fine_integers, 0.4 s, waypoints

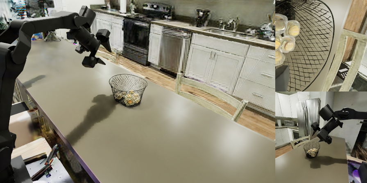R 505 176 240, 70 0 -71, 68 28 68, 65. Camera 59 -506 517, 60 63 -49, 74 -67 5
50489,17629,23982,14750,19544,6033,6510

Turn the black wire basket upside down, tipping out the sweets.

52511,19845,20482,6888,21942,2695,5191
